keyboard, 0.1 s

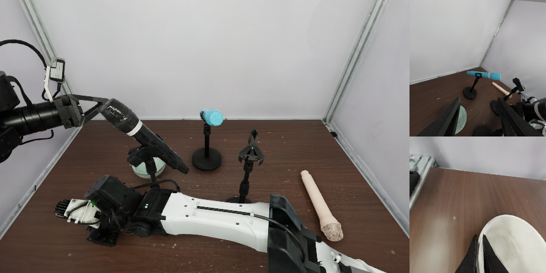R -285 520 280, -77 61 20, 9 -20 98, 11. L -247 262 446, 81 6 59, 56 -40 -73, 63. Camera 581, 0 63 77, 100 0 0

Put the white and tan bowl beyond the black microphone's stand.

R> a2 r1 w2 j1 z30
